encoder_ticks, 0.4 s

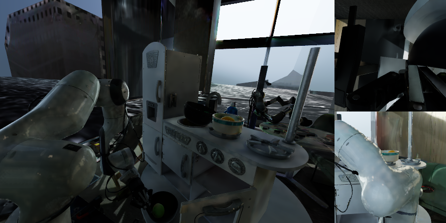R joints 29 55 -8 -118 -41 108 164, 339 -57 77, -35 -88 -33, 94 -33 -10, 3. Camera -79 -352 687, 86 46 -24, 48 -88 4
2381,2671,1955,702,1586,3273,3910,3

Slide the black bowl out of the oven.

2380,2674,1950,703,1588,3288,3897,26
